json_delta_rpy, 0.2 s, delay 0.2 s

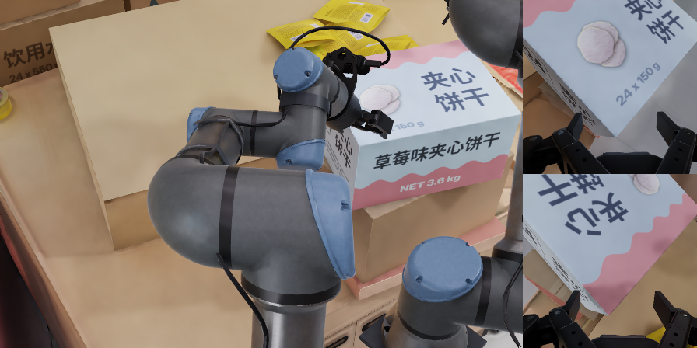R 384 -821 299, 7 60 -80, 90 30 31, 87. L 314 -433 301, -2 -61 -79, -91 -31 26, 88. Camera -373 455 1311, 52 -47 -71, -67 -74 0

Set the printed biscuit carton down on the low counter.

{"right": {"position": {"x": -0.4, "y": 0.4, "z": -10.5}}, "left": {"position": {"x": 0.3, "y": -0.8, "z": -10.8}}}
